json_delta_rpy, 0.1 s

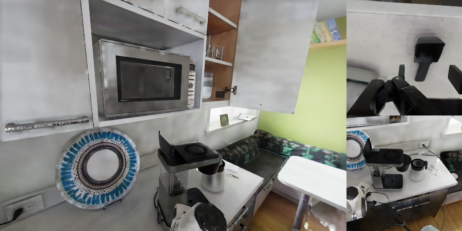R 456 431 63, 46 8 -88, -19 98 -1, 64. Camera 137 613 647, 83 -52 -21, -53 -85 3

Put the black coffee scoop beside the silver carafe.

{"arm": {"position": {"x": -0.3, "y": -0.1, "z": 0.0}, "grip": 0.72}}
